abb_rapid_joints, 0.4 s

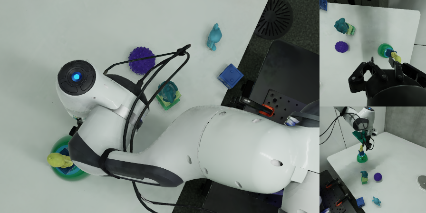R joints 12 18 -5 -120 20 136 -2, 571 111 275, -2 21 -98, 8 97 21, 60. Camera 415 59 1363, 1 -4 -100, -92 -40 0
MoveAbsJ [12.1,17.8,-5.0,-119.9,19.8,135.8,-2.0], vmax, fine, tool0;
g_MoveTo 60.2;

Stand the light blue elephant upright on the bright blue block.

MoveAbsJ [8.7,12.2,-9.0,-129.0,21.9,136.7,1.9], vmax, fine, tool0;
g_MoveTo 59.8;
